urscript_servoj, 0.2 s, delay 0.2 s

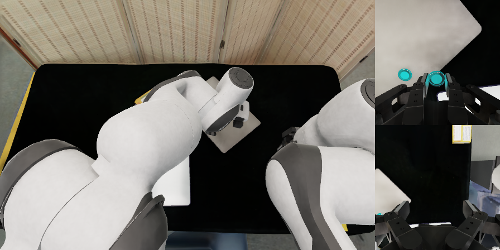R joints 0 -41 0 -155 1 113 45, 325 -247 297, -1 1 -100, -100 1 1, 85. L joints -36 32 2 -106 12 133 9, 536 -75 72, 4 18 -98, -99 12 -1, 26. Camera 183 -19 852, 41 3 -91, 3 -100 -2
servoj([-0.0061, -0.7218, 0.0039, -2.6975, 0.0185, 1.9665, 0.7857]) # right
rq_move(0) # right
servoj([-0.6298, 0.5640, 0.0369, -1.8437, 0.2105, 2.3249, 0.1609]) # left
rq_move(176) # left

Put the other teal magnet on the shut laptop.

servoj([-0.6339, 0.6850, 0.0199, -1.6884, 0.1855, 2.2784, 0.1582]) # left
rq_move(255) # left
